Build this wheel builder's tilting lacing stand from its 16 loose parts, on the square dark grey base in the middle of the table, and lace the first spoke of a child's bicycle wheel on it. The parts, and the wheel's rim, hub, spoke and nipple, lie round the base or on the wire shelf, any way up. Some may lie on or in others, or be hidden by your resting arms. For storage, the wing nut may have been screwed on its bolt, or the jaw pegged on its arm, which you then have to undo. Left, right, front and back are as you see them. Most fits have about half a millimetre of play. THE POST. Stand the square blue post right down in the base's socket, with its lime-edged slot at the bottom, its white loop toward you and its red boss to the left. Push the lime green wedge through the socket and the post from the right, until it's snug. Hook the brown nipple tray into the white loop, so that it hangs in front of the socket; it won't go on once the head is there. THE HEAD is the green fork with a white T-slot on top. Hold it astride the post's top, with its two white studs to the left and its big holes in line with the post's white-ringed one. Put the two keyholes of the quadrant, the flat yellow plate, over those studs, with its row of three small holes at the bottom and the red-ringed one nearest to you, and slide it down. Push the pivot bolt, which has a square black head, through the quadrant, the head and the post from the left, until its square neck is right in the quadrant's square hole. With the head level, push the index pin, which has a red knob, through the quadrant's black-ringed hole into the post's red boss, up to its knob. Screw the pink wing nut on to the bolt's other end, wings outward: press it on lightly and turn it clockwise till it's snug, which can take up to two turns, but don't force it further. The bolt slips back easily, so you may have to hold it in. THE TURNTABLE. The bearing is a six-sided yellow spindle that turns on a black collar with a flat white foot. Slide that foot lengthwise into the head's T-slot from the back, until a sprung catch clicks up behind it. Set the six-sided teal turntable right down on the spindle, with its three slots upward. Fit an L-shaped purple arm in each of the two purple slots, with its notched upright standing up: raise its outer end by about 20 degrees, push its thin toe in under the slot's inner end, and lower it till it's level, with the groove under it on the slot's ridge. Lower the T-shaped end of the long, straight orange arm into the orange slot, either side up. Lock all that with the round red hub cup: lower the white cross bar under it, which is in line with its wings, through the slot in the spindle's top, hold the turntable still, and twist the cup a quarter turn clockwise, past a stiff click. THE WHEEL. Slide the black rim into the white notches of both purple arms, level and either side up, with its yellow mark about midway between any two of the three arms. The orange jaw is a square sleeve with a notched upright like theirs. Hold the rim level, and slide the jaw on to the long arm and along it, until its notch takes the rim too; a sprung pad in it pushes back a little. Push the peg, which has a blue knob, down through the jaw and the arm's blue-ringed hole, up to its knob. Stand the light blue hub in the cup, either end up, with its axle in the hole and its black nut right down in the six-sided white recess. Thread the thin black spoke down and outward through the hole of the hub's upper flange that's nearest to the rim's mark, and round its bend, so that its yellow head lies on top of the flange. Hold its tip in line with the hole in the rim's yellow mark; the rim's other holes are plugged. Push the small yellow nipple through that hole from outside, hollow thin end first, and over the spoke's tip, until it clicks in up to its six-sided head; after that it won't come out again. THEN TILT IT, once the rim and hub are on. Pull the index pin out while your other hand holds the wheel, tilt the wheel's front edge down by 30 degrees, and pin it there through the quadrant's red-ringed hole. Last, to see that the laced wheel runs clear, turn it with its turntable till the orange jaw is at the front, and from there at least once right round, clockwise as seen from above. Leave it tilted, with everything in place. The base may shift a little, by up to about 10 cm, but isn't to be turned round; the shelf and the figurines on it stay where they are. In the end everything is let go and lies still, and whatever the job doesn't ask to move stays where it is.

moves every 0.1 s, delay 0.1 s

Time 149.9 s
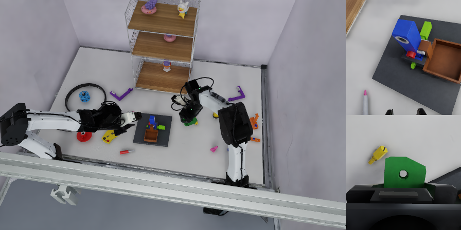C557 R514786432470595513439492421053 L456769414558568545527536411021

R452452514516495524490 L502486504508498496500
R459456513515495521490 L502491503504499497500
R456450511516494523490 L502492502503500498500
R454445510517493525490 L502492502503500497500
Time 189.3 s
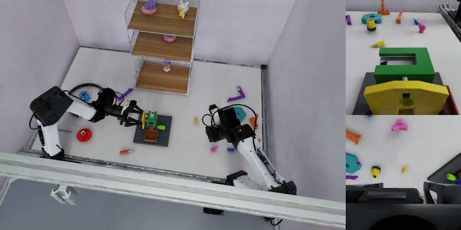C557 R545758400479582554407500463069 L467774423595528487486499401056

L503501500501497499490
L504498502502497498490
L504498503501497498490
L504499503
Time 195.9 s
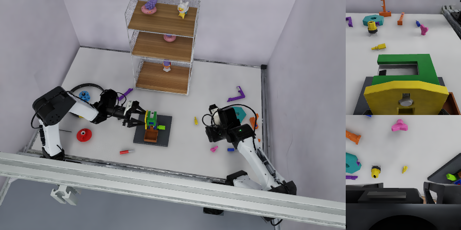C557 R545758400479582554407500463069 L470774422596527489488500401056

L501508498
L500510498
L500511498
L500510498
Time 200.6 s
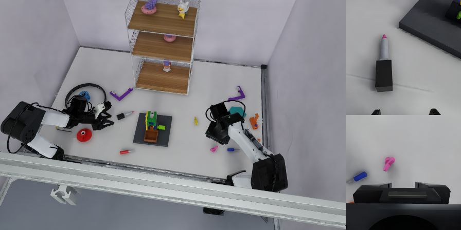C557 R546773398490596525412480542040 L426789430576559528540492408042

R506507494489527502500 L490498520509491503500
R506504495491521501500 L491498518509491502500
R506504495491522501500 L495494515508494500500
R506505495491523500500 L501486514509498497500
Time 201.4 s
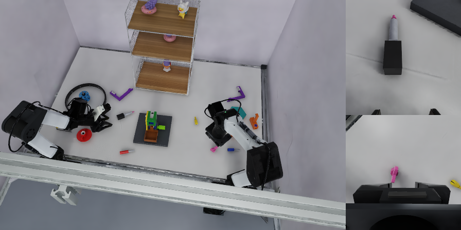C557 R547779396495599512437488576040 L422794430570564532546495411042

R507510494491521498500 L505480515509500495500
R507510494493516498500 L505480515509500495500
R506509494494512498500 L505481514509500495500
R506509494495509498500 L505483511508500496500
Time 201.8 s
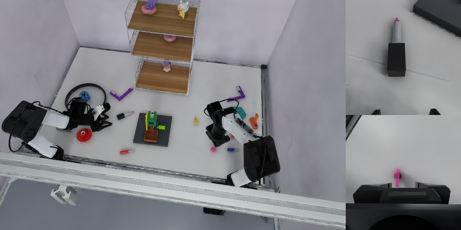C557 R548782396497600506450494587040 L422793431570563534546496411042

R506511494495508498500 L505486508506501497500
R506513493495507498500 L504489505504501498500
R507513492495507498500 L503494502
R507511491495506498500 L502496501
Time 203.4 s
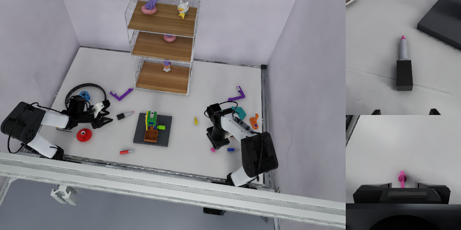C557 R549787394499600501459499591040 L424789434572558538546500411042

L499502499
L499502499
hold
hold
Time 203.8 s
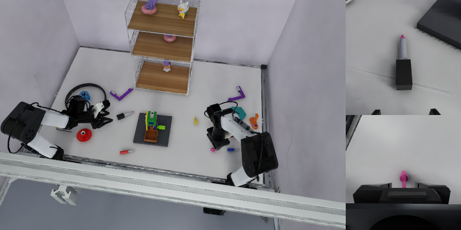C557 R550787394500600500459500591040 L424789434572559537546500411042

hold
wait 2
R498507504502499501500 L509505507501498499500
R498514506 L516508513502497498500
R497519507503499502500 L520508518503496497500
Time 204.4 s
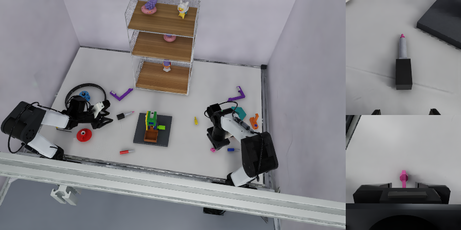C557 R550787394500600500459500591040 L424790434572559536546499411042

R498521506 L519505519504495497500
R498519506502500501500 L515499520506494497500
R498515505 L513499517505495498500
R497511505 L508499513504495498500
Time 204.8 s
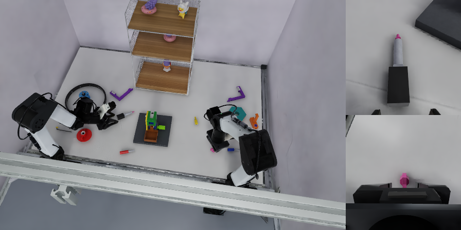C557 R550792394500600500460500591040 L430795435572559535545498411042

R498510503 L507499512503496499500
R498510503 L506500511503496499500
R498511502501499501500 L507501510502496499500
R499512501 L507502510502496499500
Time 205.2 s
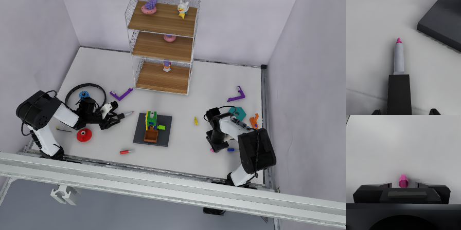C557 R550794394500600501460499591040 L432796437572559536546498411042

R498511501500499501500 L507502510502496499500
R498509501 L506500510503496499500
R498507502 L504498509503496499500
R498505502 L502497508503496499500
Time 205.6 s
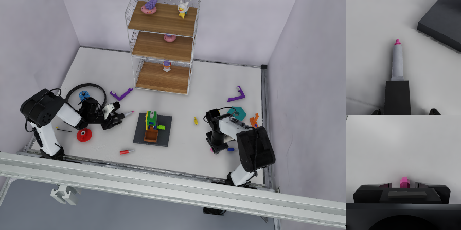C557 R550796394500600500460500591040 L433798437572560536546498411042

R498504502 L500497507502496499500
R498504502 L500497507502496499500
R498504501 L500497507502496499500
R499503501 L500497506502497499500
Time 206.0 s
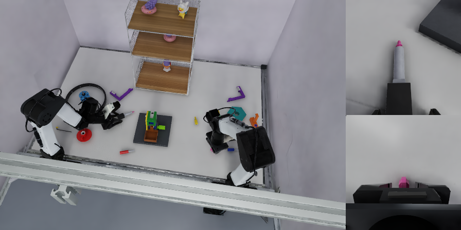C557 R550797394500600500460500591040 L434798438572559537547498412042

R499502500 L500498504
L500499502
hold
hold
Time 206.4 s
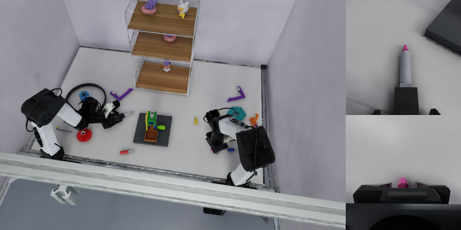C557 R550798394500600501459499591040 L434797440571558540549500413042

hold
hold
hold
hold
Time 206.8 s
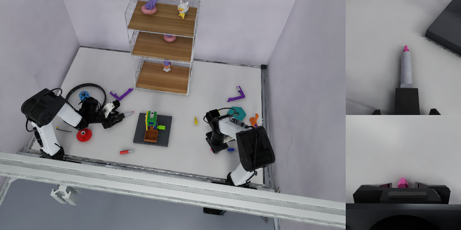C557 R550798394499600501459499591040 L434797440571558540549500413042

hold
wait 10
R500500497498500499460 L499505494497501502460
R501500495497500499460 L497510490495502503460
R495485502500498502479 L500491488495506503475
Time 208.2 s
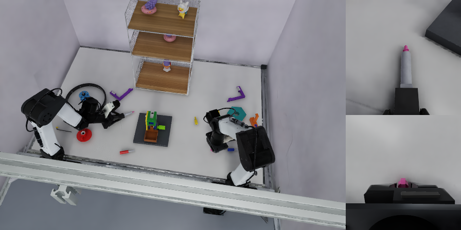C557 R550798394499600501459499591016 L434797440571558540549500413020

R490469510503496505485 L503472485496510502480
R480469522508493510485 L508466482497517500480
R471473537515491514485 L513463483501522497480
R474483532514492513490 L512477486501520497490
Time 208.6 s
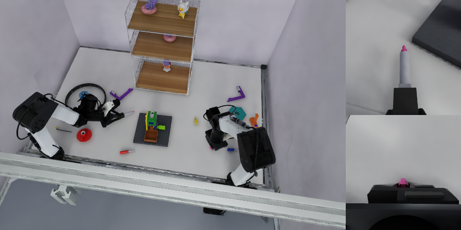C557 R547793396495600502456496590016 L435790437574558533541499409020

R470491536515490514490 L509487482499521497490
R465493541517488516490 L508486482500522495490
R460493547520486517490 L509479481501525492490
R458492549522485518490 L510475480502528489490
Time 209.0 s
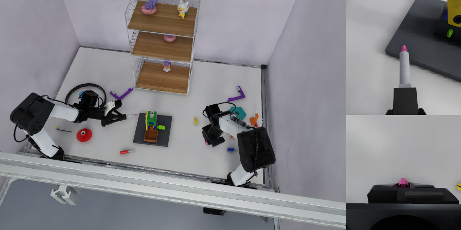C557 R541793402483598510451483585016 L439787432581557517523497403020

R457489548524484518490 L512473477502529486490
R456487546524483518490 L513471475502529484490
R457486542524482518490 L518476479501522487490
R458485538524482517490 L522479485501516489490
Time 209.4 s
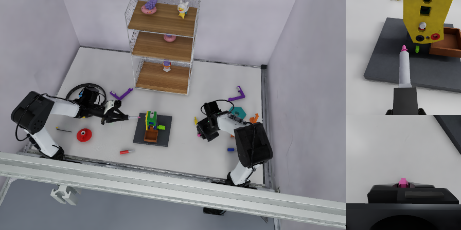C557 R531793415466591523445460573016 L443780427589546496496499400020

R458483535525481517490 L518485490500510493490
R458479534526481517490 L512490493500507495490
R459476532527481516490 L505491497500504496490
R460474530527481516490 L503491500500503497490
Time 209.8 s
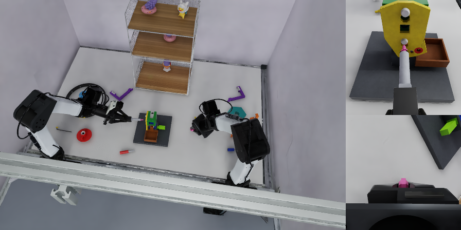C557 R524792421452582531442444559016 L447778424590544491490499400020

R460472527528481515490 L503491500501503497490
R461470525528481515490 L503491500500503497490
R462468522529481514490 L502492499500502497490
R464466520529480514490 L502493499500502497490
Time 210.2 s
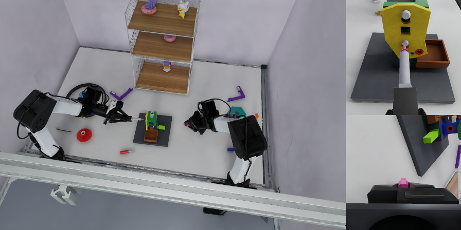C557 R515789427437569537442427537016 L447778425590543490490499401020

R465465517530480514490 L502494499500502497490
R466464514530480514490 L501494500
R468464510530481513490 L501496500
R469462508531481513490 L501497501
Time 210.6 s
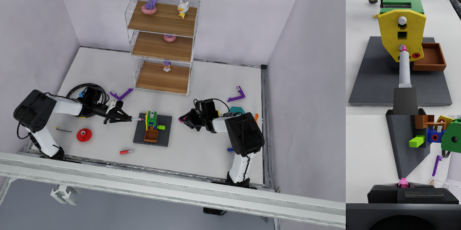C557 R509785430427557539445418517016 L447777424590541488488499401020

R470461505532481512490
R471461503532481512490
R473461500532481512490
R474461497533481512490
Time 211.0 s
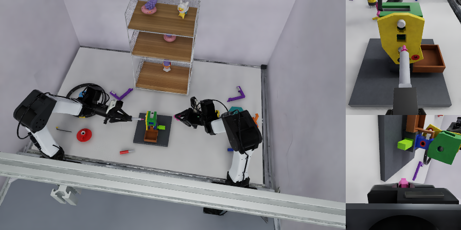C557 R504781431418542538451413492016 L448776424591540488487499401020

R476461494533481511490
R477461492533481511490
R479461489534482510490
R480463487534482510490
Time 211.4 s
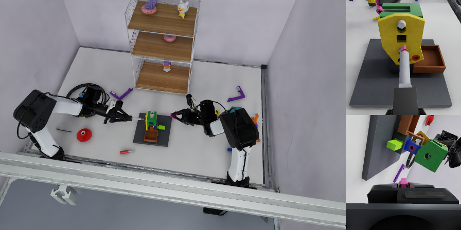C557 R499776430410528534461414468016 L448776424591540488487500401020

R482464483535482510490
R483464482535482510490
R487468485529486508490
R488469485528487507490
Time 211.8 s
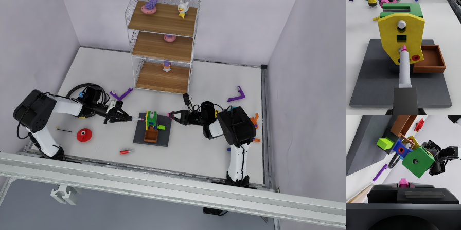C557 R496771427405516526472421445017 L448776424591540488487500401020

R489471484527488507490
R489474484526488507490
R490479486521491505490
R490481488518492505490
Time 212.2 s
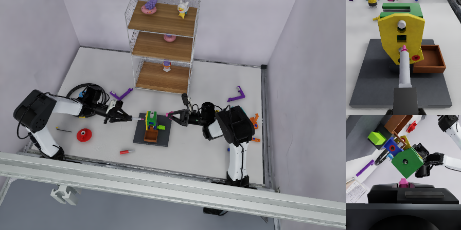C557 R495768424402507519481431430017 L448776424591540488487500401020

R489482488517493504490
R487483489516493505490
R487485489516493504490
R489486490514494504490
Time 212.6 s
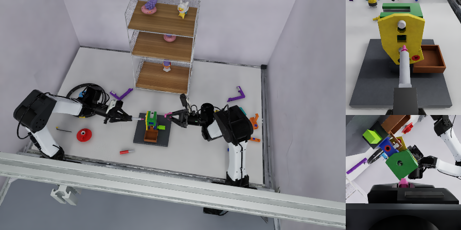C557 R493767422401505516485436425017 L448776424591540488487500401020

R491485493512495504490
R493484495511496504490
R494485496510497503490
R494485497509497503490
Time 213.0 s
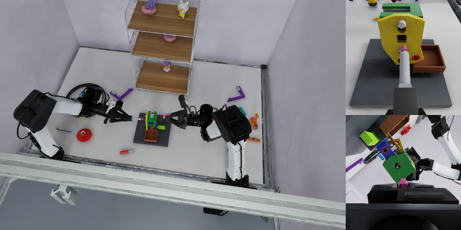C557 R492767420401503514487439422017 L448776424591540488487500401020

R494485497509497503490
R494485497508497503490
R495486497508498503490
R496488499507498503490
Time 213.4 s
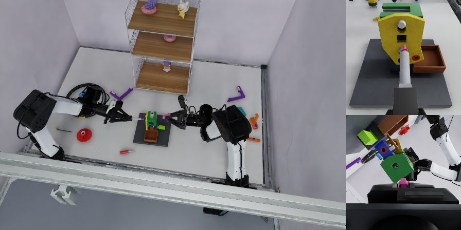C557 R491766419401502513488441420017 L448776424591540488487500401020

R498490502505499502490
R499493503503500501490
R500497502
hold
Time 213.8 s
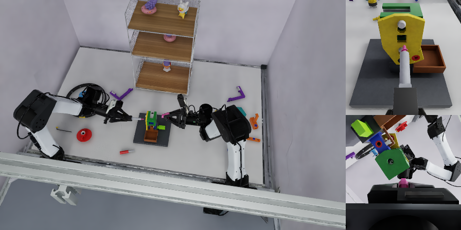C557 R490763419401499511491445417017 L448776424591540488487500401020

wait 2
L503500501
L505499501
L507499502
L508500501
L510501500
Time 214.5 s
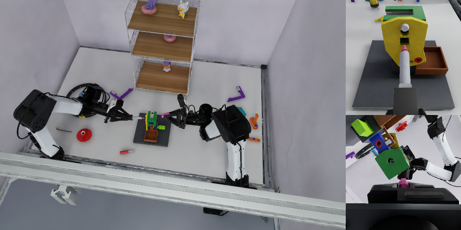C557 R490763419401499511491445417017 L449775425591540489488500401020

L509502500
L506503501
L503503501
L501503501
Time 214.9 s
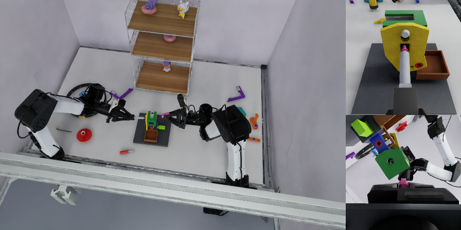C557 R490763419401500511491445417017 L451775425591540489487500401020

L501503500
L501503500
L501502500
hold
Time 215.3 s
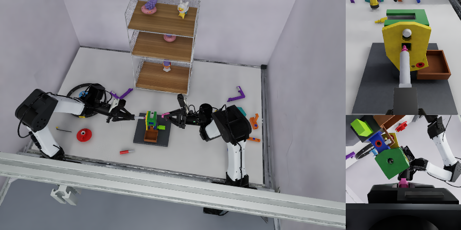C557 R490763419401500511491445417017 L451775425591541489488500401020

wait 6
L501500499
L501500498500501499490
L501500498
hold
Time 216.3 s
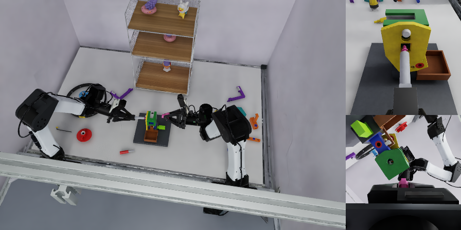C557 R490763419401500511491445417017 L451775425591540489488500401020

hold
L500501498
L499501498
L499501498
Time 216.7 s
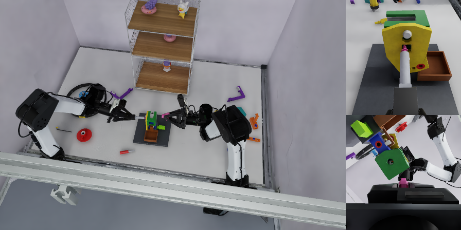C557 R490763419401500511491445417017 L452775425591540489488501401020

L499501497
L499501497
L499501498
L499501497
L499501497
L499501497
L499501497
L499501498
L499501498
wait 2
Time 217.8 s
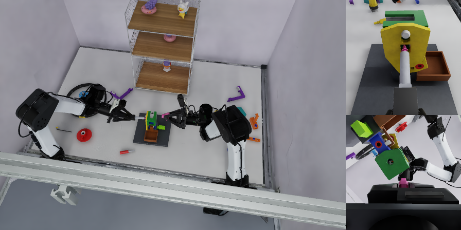C557 R490763419401500511491445417017 L451775425591540488487500401020

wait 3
L501500501
L503499501
L504499501
L505499501
L506499501
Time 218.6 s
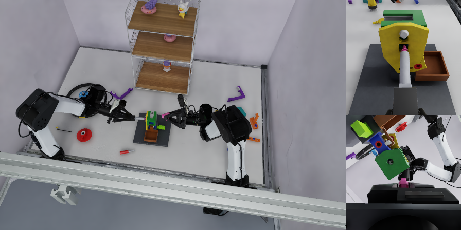C557 R490763419401500511491445417017 L452776424591540488487499401020

L506499502
L507499503
L507499504
L508499504
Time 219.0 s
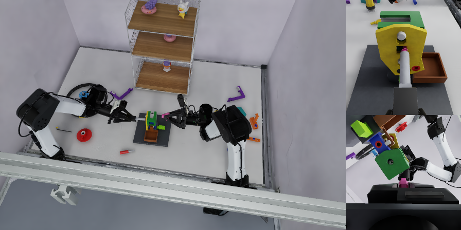C557 R490763419401500511491445417017 L453776423591539487486498401020

L509498503
L508498504
L508498504503499500490
L508498504503499500490
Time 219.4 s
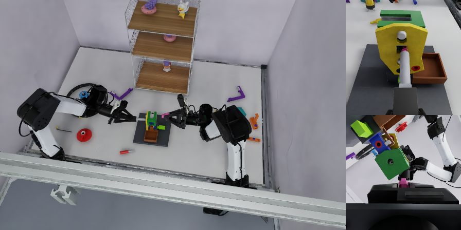C557 R490763419401500511491445417017 L453776423591539486487497401020

L508498504503499500490
L508498504504499500490
L508498504504499500490
L508498504504499500490
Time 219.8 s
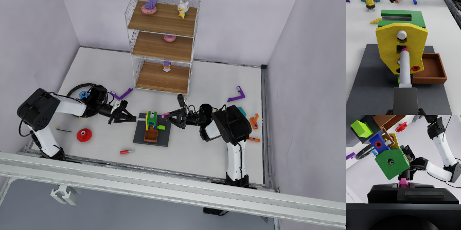C557 R490763419401500511491445417017 L453776423591539486487496401020

L508498504504499500490
L503498504504500500490
L499498504504500500490
L497499503504500500490
L496499503504500500490
L494499503503500500490
L492498503503500500490
L489498504
